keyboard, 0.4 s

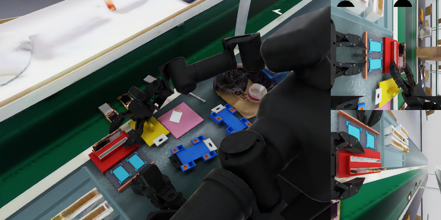R -178 818 536, -61 55 -57, -68 0 73, 75. L -86 837 389, -52 64 56, 73 0 68, 35. Camera 862, 0 77 64, 100 0 0

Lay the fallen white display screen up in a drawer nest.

R> d20 r17 w18 x1 L> d17 r21 s18 x1
